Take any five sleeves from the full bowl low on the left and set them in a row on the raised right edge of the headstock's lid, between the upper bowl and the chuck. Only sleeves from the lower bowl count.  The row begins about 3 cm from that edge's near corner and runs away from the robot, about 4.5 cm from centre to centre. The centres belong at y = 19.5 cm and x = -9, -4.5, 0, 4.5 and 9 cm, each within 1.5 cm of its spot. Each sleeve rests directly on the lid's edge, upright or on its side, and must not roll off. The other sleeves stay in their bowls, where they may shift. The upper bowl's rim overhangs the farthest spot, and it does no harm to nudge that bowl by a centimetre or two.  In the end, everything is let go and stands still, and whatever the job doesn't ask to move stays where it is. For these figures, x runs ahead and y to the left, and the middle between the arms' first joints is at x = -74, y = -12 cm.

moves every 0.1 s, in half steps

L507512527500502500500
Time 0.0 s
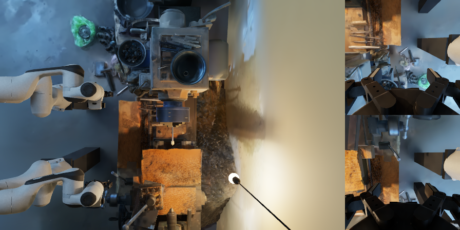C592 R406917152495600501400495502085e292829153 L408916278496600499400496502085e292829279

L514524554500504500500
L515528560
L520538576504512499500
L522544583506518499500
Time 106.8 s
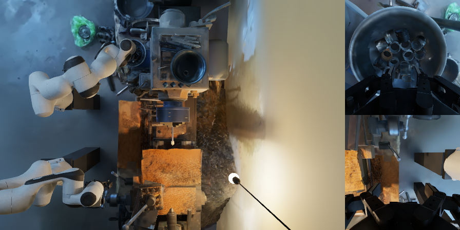C592 R406917152495600501400495502085e292829153 L443999363500599513436490576036e394862297

L504528511
L505528513e504522530
L507524513e501518528
L507524513
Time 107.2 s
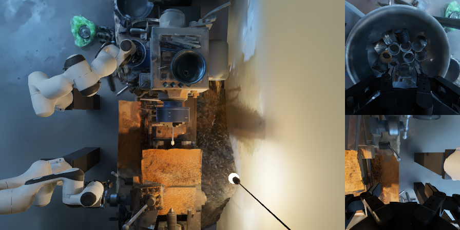C592 R406917152495600501400495502085e292829153 L442999363500599513438490577036e394864299

L507524515
L507520513
L506518511
L508514509
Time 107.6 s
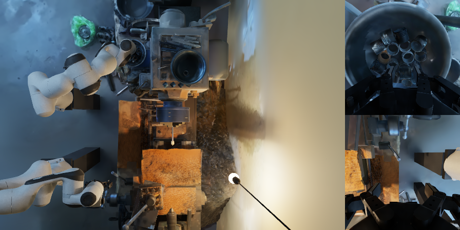C592 R406917152495600501400495502085e292829153 L442999364500599513438490578036e394865301

L508512509
L508510509
L506508509
L503508507
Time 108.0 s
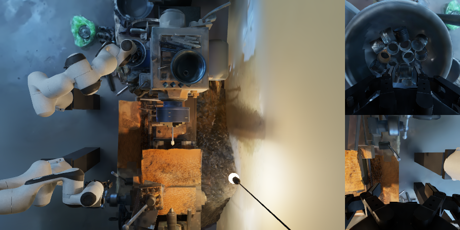C592 R406917152495600501400495502085e292829153 L443999364500599513438490578036e395865301

L503506506
L501504504
hold
hold
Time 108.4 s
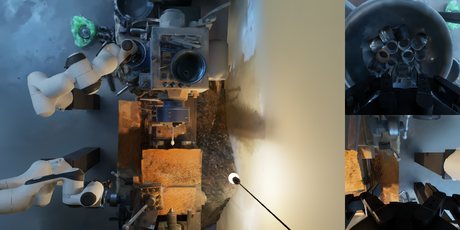C592 R406917152495600501400495502085e292829153 L443999365500599514437489577036e395866302

hold
hold
L500498498500500500464
L500498498500500500464
L500498498500500500467
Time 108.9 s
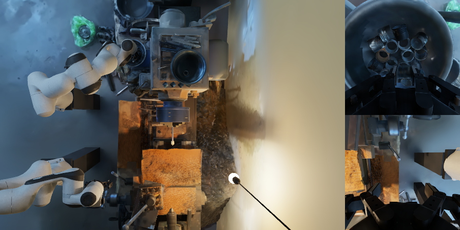C592 R406917152495600501400495502085e292829153 L443999365500599514437489577024e395866302

L500498498500500500476
L500498498500500500476
L500498498500500500476
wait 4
L499490496
L499482496
L499468494
L499454492
L495430493
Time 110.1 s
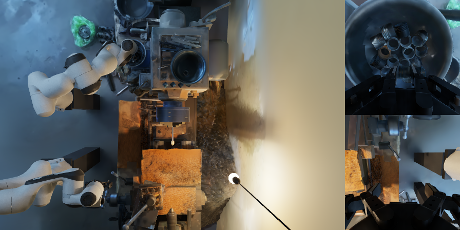C592 R406917152495600501400495502085e292829153 L445999365501599515437489577024e394864301

L488412490
L484390489
L481376487495498505490e440406473
L479404486495498505490e448424481
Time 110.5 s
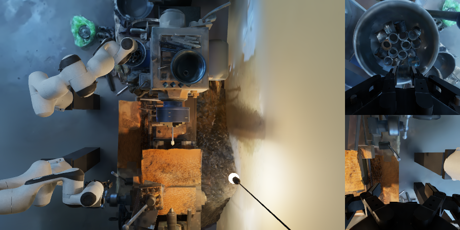C592 R406917152495600501400495502085e292829153 L446998366501599516438488577024e390857298

L477438484495498505490
L473470485495498505490
L475492484495498505490
L477498488495500505490
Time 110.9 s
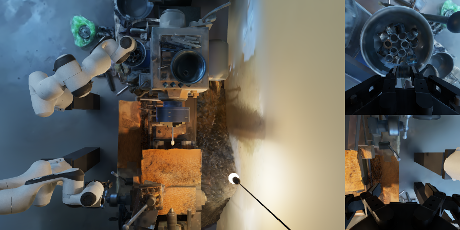C592 R406917152495600501400495502085e292829153 L445993365501599515437489577024e387852297

L482496489495500505490
L488494492
L493492495
L496492499
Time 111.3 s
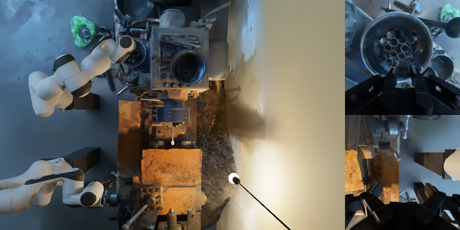C592 R406917152495600501400495502085e292829153 L443993364499599513437489577024e386851297

L498494500
hold
hold
hold
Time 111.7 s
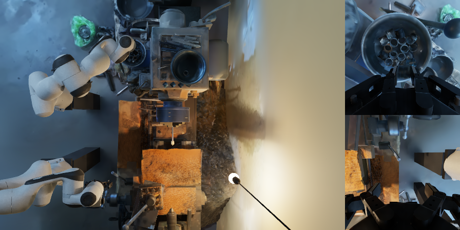C592 R406917152495600501400495502085e292829153 L443992364499599513437489577024e385850296

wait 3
L502464491
L502424479502500498490
L505384462503500493490
L506358446504498489490
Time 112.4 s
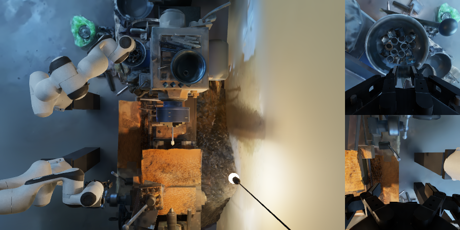C592 R406917152495600501400495502085e292829153 L444983363500599516439488578024e381845293

L505348432503498485490
L501350420505498483490
L502358412505498481490
L503364406504498479490
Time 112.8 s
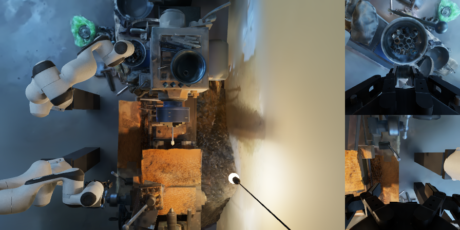C592 R406917152495600501400495502085e292829153 L447961354507598521439488578024e366833286

L507370399504498477490
L511374394504498477490
L514374393504498477490
L516374393503498475490
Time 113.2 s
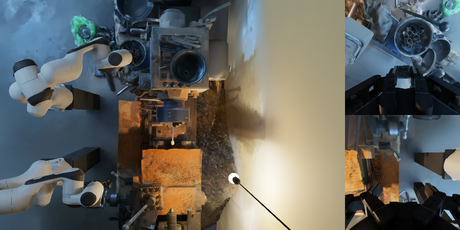C592 R406917152495600501400495502085e292829153 L450943339517595525439490579024e347825286

L517372395503498475490
L519370397505498475490
L519370397505498475490
L520370399506498477490
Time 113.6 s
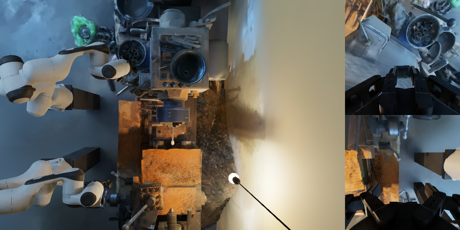C592 R406917152495600501400495502085e292829153 L454925324527592529439493579024e330823290

L522372402508498476490
L525374406508498476490
L535380408510496478490
L546382410510496478490
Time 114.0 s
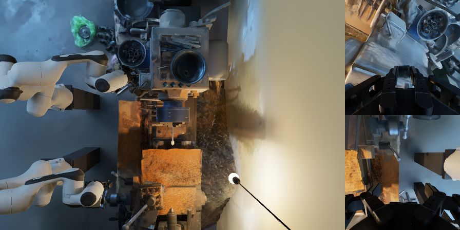C592 R406917152495600501400495502085e292829153 L457908308537587531440497580024e321823290

L558404422509496482490
L571426432508496486490
L576446441506496491490
L564466461505494493490
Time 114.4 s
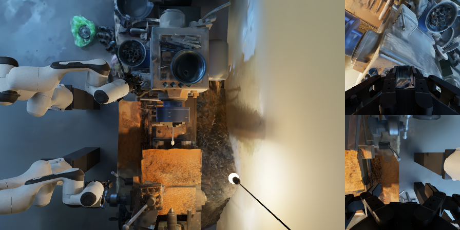C592 R406917152495600501400495502085e292829153 L464897297544583534440499580024e321822287

L577492467503494495490
L588510469502494498490
L602520467
L590518469
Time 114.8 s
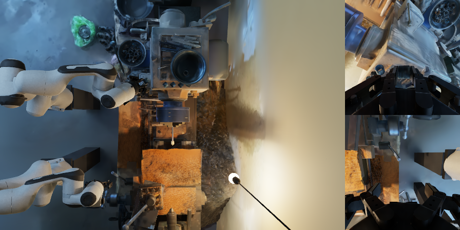C592 R406917152495600501400495502085e292829153 L472898294543583536439497579024e329822284

L586528470
L578534473497498494490
L571536478495498495490
L563534480495498495490
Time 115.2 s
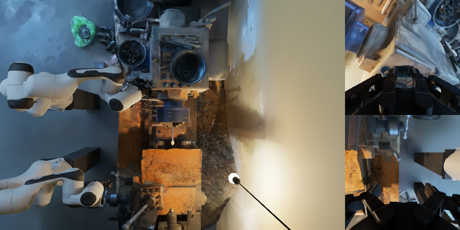C592 R406917152495600501400495502085e292829153 L479904292542582538439495579024e338823281

L554524484495498495490
L546520487493498493490
L541518490493498493490
L535518493493498493490
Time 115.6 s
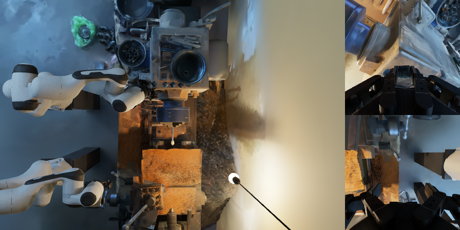C592 R406917152495600501400495502085e292829153 L482907291542582538439495579024e342823280

L534518496495498495490
L531512494495498495490
L531512492495498493490
L531514492495498493490
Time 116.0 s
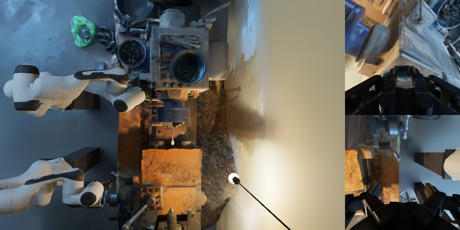C592 R406917152495600501400495502085e292829153 L482909291542583538439495579024e344824279

L529514494495498493490
L528512495495500493490
L526508495495500493490
L526504495495500495490
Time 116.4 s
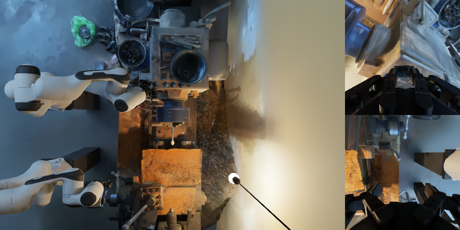C592 R406917152495600501400495502085e292829153 L483911292542583537439496579024e345824279

L523502494495500495490
L523502494495500495490
L521502494497498494490
L517502495
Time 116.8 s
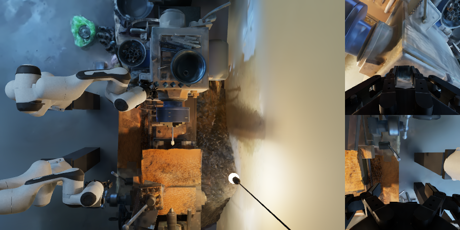C592 R406917152495600501400495502085e292829153 L485911291544582536439498579024e346824279

L511500494
L507498495
hold
hold
